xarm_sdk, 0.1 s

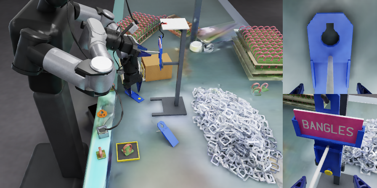R 432 3 377, 87 28 -40, 30 -95 0, 55. L 361 127 29, 5 -6 -100, 73 68 -1, 62. Camera 384 -1032 962, 1 78 -63, 100 -2 -1
right.set_servo_cartesian([431.9, 3.2, 377.5, -179.5, -66.4, 17.0])
right.set_gripper_position(449)
left.set_servo_cartesian([360.8, 126.9, 29.1, -179.7, 4.8, 132.7])
left.set_gripper_position(506)

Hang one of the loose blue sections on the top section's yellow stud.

right.set_servo_cartesian([432.0, 3.1, 377.5, -179.6, -66.4, 17.1])
right.set_gripper_position(447)
left.set_servo_cartesian([361.8, 125.7, 23.3, -179.7, 4.9, 132.7])
left.set_gripper_position(497)
